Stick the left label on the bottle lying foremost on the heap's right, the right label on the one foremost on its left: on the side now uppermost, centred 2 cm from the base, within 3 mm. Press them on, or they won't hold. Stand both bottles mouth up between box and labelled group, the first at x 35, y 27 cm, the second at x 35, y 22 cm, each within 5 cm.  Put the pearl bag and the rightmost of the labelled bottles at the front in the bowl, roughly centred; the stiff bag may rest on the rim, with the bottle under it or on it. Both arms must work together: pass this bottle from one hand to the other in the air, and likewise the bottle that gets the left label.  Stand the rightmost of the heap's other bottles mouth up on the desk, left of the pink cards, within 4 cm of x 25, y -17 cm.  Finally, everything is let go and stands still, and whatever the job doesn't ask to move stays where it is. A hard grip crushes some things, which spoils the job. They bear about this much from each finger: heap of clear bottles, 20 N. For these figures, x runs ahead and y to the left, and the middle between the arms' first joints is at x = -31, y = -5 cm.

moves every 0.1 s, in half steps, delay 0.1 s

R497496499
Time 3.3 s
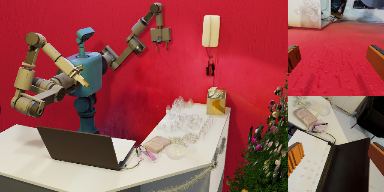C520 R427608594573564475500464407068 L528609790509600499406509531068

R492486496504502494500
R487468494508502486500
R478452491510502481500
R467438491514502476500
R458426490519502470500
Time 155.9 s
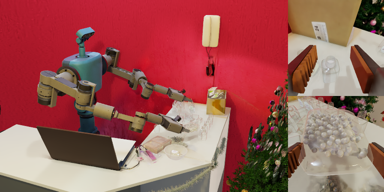C520 R554684636582544537541501409066 L575680732592538505509490401034

R500490496
hold
hold
R498502488
R486506452500506500500
R473508410500514500500
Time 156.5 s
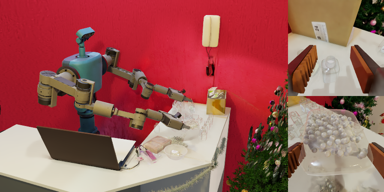C520 R553681634582544536541500409066 L575680732592538505509490401034

R456510369500520500500
R440510354500520500500
R426508352500520500500
R422504358500522500500
R423500383498520501500
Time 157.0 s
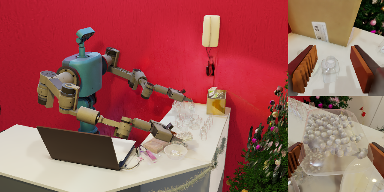C520 R539683601587544522525500403066 L575680732592538505509490401034

R435498411498516501500
R458498445500510500500
R485500476
R498500494
hold
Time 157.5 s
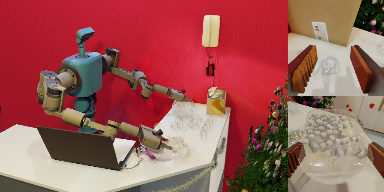C520 R527682584589544513515500401066 L575680732592538505509490401034

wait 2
R503508501
R504522500
R504524500
R503512501
hold
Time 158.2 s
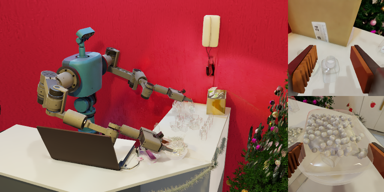C520 R528686585589544514515500401066 L575680732592538505509490401034

hold
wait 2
R500502500
R500504500
R500506500
R500506500
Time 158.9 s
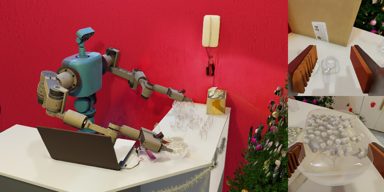C520 R528687585589544514515500401066 L575680732592538505509490401034

hold
R500502500
R500504500
R500504500
R500504500
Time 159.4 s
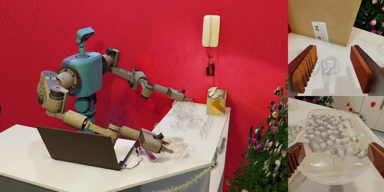C520 R528688585589544514515500401066 L575680732592538505509490401034

hold
R500504500
R502504499
R500504500
R500506500
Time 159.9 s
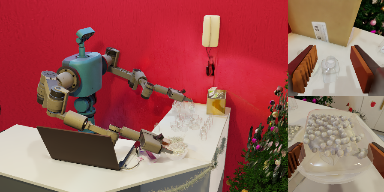C520 R528688585589544514515500401066 L575680732592538505509490401034

R500500500
R500500500
hold
hold
hold
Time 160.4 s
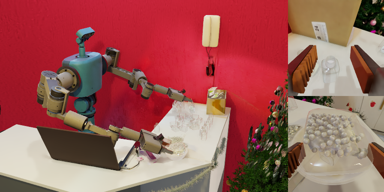C520 R528689585589543513515500401066 L575680732592538505509490401034

R500500500500500500514
hold
hold
hold
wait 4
R499498498511500502500
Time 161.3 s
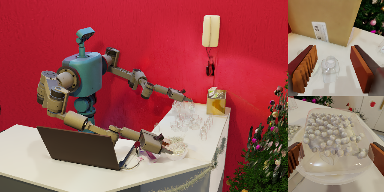C520 R528689585589544513515500401068 L575680732592538505509490401034

R501494497522500502500
R501492497525500504500
R500492500525500504500
R502494495513500501500
R502498493
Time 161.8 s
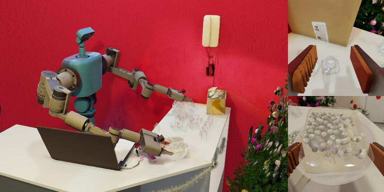C520 R528688583588543521514518403068 L575680732592538505509490401034

R500486496
R502472499
R500454500
R500442500
R488438496
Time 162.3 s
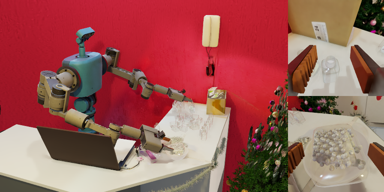C520 R529681583588543522514520403068 L575680732592538505509490401034

R475438494
R483464494
R496492495
hold
hold
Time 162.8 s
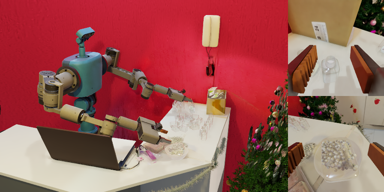C520 R525671582588543521514519403068 L575680732592538505509490401034

hold
hold
hold
hold
hold
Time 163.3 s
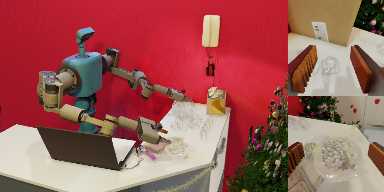C520 R525671582588543521514519403068 L575680732592538505509490401034

hold
hold
hold
hold
hold
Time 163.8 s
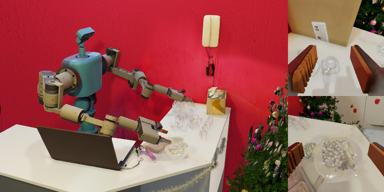C520 R525671582588543522514519403068 L575680732592538505509490401034

done
